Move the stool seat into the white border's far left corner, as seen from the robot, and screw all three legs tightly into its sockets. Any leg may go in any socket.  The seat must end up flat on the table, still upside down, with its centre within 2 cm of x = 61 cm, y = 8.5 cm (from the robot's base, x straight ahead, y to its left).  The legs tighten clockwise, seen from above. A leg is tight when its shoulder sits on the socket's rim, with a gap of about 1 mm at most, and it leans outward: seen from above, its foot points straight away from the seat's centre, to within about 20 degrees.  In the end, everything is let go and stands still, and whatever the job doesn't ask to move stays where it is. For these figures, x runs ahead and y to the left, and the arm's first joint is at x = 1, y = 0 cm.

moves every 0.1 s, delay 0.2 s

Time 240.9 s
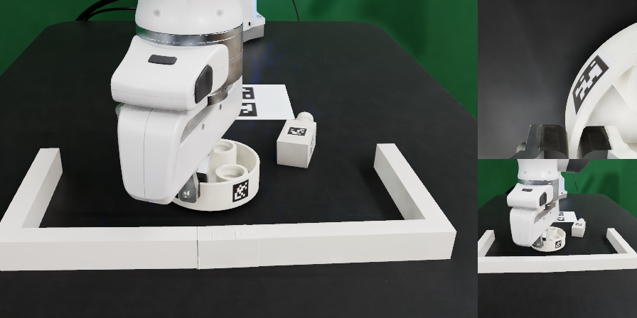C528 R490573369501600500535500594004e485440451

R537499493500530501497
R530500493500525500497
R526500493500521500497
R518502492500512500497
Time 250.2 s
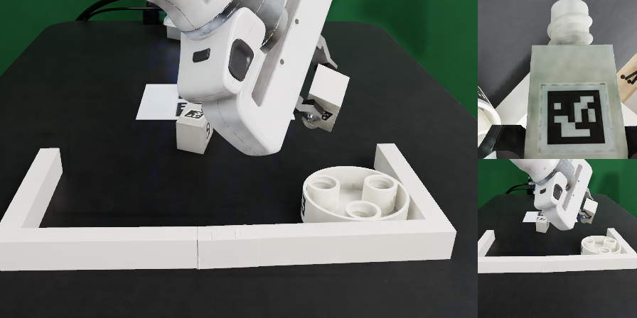C528 R519555389568567529527440576034e478434457

R493497491482491488490
R490495485476491485490
R488495483466487482490
R489497482470491484490
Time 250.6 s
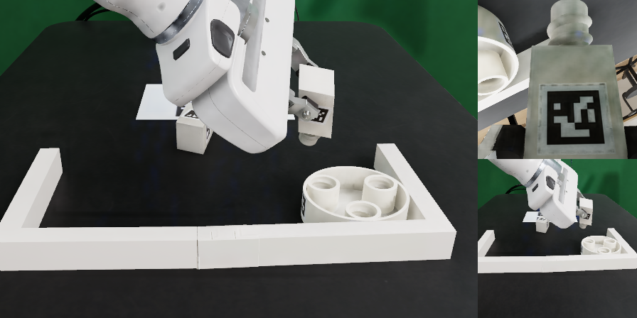C528 R516553384577561520508459591034e473435457

R490503490481495489490
R501502495492497496490
R504499497
R501498499
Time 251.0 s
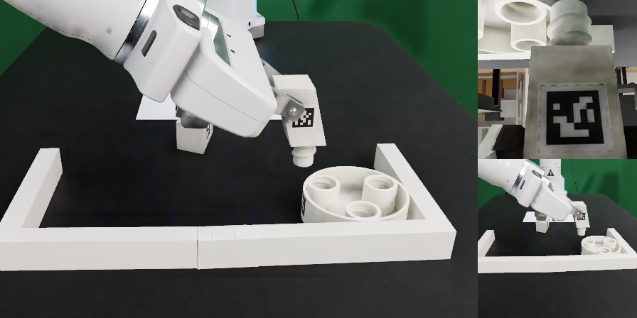C528 R511553379586550509490499599034e464439456

hold
hold
hold
hold
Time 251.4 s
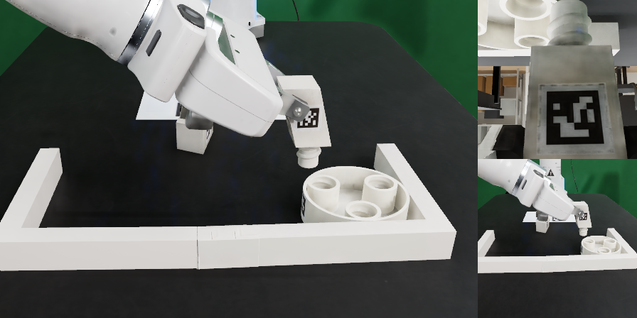C528 R512553378586550509490500599034e464439455

hold
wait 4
R502500495
R505501491
R508502487
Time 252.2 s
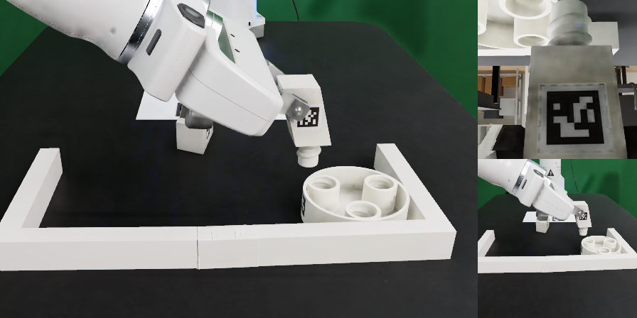C528 R512552378586550509489500599034e464440455

R509504486
R506508489
R503512493
R501515497
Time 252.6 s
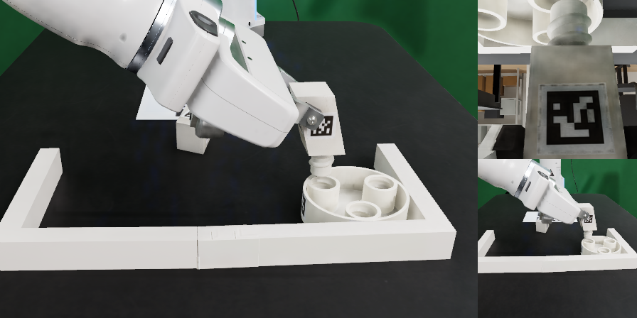C528 R515553374586549510489500599034e465442453

R500514498
R500511499
R501508499
R500504499
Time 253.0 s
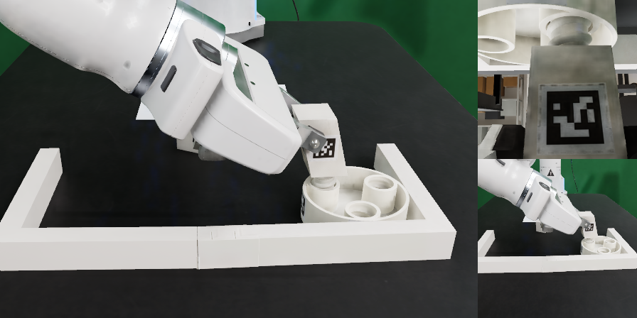C528 R515558373587549510489499599034e464446451

R500502499
hold
hold
R500501500499503501490
R500502501499506501490
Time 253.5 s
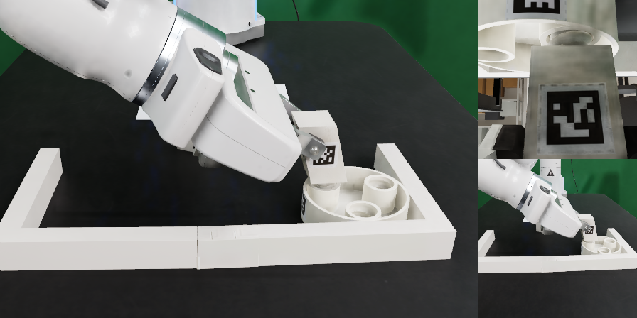C528 R515559372586549510489499599034e464447450

R501501503499513501490
R501501504499518500490
R501501504499521500490
R501501504500522500490
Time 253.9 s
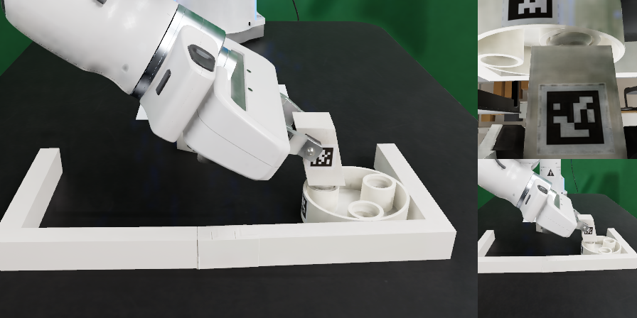C528 R515559372587550498502499600034e464445452

R501501504500522501490
R502501505499522501490
R502501505499522501490
R502501505499522500490
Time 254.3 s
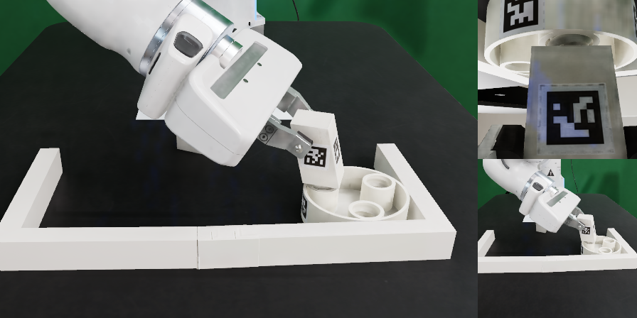C528 R515559373582550472533499594034e463440455

R502501504499521501490
R502501504499520501490
R502500503500514501490
R502500503500509501490
